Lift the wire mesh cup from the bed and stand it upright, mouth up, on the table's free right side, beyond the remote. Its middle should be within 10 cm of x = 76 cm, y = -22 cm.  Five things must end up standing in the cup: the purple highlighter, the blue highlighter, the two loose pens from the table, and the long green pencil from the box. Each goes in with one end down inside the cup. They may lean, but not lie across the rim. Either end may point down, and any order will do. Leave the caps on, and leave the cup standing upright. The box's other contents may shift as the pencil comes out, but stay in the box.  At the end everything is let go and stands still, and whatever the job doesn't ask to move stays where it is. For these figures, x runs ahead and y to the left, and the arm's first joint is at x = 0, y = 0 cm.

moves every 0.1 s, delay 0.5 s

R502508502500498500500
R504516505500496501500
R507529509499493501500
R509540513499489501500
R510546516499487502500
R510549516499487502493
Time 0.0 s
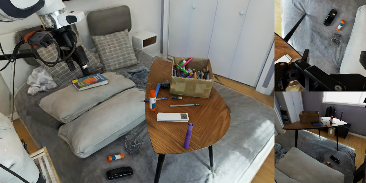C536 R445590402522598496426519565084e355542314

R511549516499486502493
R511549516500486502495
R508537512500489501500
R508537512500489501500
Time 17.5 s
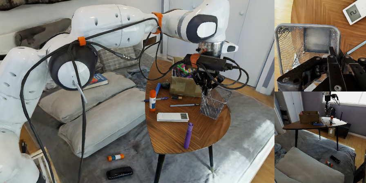C536 R566618406506599489421511560004e452556366

R508498486500502497497
R506498487499502497497
R503498490
R500497494
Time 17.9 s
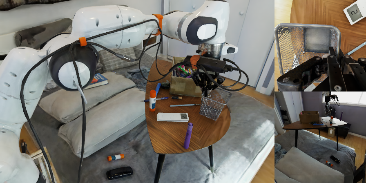C536 R567619406506599489421511560004e453556366

R498497498
R498497499
R498499501
R499500502
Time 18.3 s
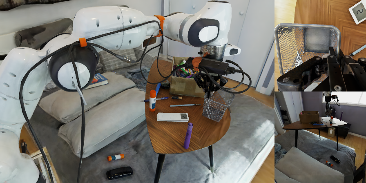C536 R569620404508599490422512561004e453556365

R499501503
R500501502
hold
hold
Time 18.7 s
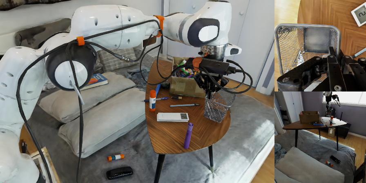C536 R569619402509599489422514561004e452555365

hold
hold
R502504500501500500497
R502507500
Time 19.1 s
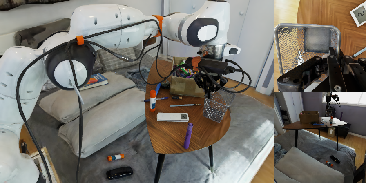C536 R569619403509599488422514562004e452554365

R502514501502499501497
R502520501503499501497
R502519501503499501497
R502517501503499501497
R501513501503499502497
R501510502503499501497
R501507502
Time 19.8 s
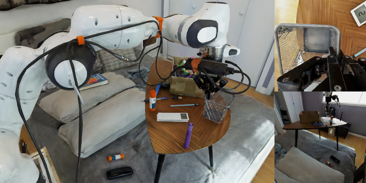C536 R569621403509599489422514562004e452554365

R501505502
R501503502502500502523
R500502502502500502523
R501501502502500502521
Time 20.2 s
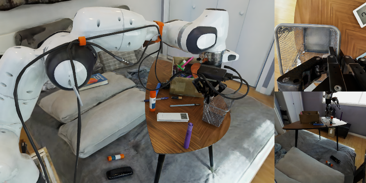C536 R569625402509599489422514561004e452554365

R501501502502500502511
R501501502
hold
hold
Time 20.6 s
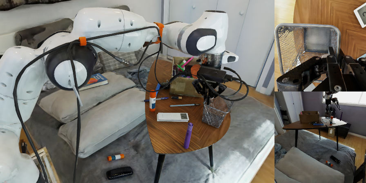C536 R569626403509599489422514561010e452554365

hold
hold
hold
hold
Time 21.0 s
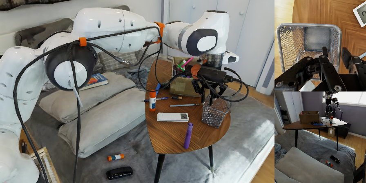C536 R569626403509599491423513562027e452554364

hold
R499494499
R498488500
R494474497502500498500
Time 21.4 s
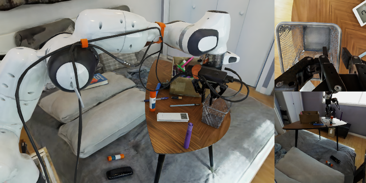C536 R569626403508599491422512562027e453555364

R490463494504499497500
R481464482508499495506
R473470470512499494506
R467480464513500493505
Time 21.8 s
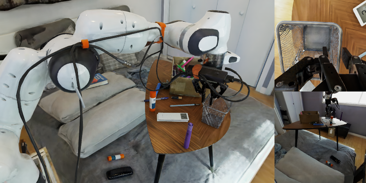C536 R570626403507599491422512561027e453555364

R461487458514500492500
R456492458515499491500
R454494461514499491500
R452495460514499490500
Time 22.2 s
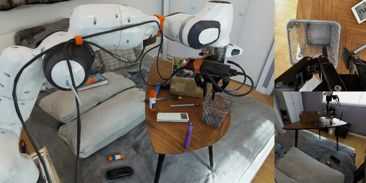C536 R570617402510599496422511561030e450552362

R452494459514500489500
R455494461514500490500
R455494459514500489500
R456493458514501489500
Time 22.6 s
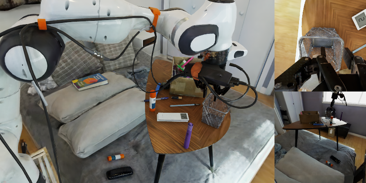C536 R565611391517598511422507562033e438540353

R459494459513501489500
R461496461512501490504
R465498465511501491500
R469500470509501491500
